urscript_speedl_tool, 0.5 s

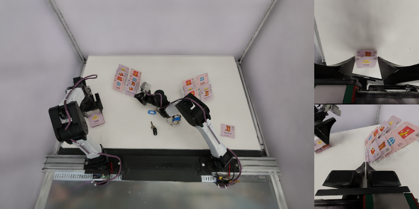R -140 902 587, -88 5 47, 47 -2 88, 0. L -384 903 467, -7 98 16, 92 0 39, 78. Camera 941, -1 87 50, 100 1 0

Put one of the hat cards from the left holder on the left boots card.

speedl(in_tool([0.000, 0.000, 0.000, 0.00, 0.00, 0.00]), a=5) # right
rq_move(255) # right
speedl(in_tool([0.000, 0.000, 0.000, 0.00, 0.00, 0.00]), a=5) # left
rq_move(0) # left
